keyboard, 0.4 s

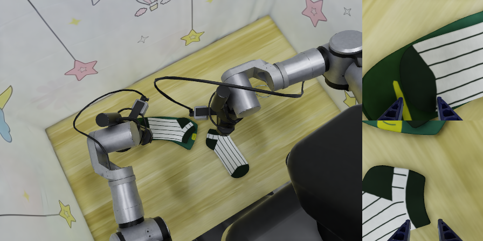R 139 950 239, -11 99 -8, 4 8 100, 28. L -139 964 223, 15 93 34, 92 -1 -38, 35. Camera 1002, 0 97 26, 100 0 0

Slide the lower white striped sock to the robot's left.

R> d24 r1 w14 i3 e15 j1 L> d20 r2 s7 e14 j6
